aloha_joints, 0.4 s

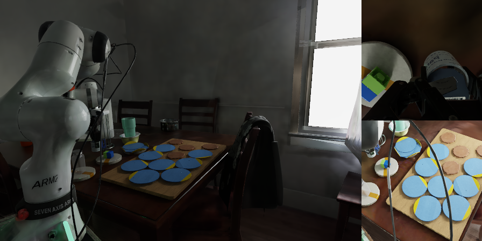R joints 36 36 23 -103 -19 134 79, 360 544 64, -1 -1 -100, 17 99 -2, 51. Camera -123 -622 437, 69 69 -21, 70 -71 -4
[0.625, 0.620, 0.398, -1.790, -0.327, 2.342, 1.372, 0.58]

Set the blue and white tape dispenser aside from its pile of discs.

[0.644, 0.686, 0.371, -1.755, -0.352, 2.386, 1.392, 0.13]
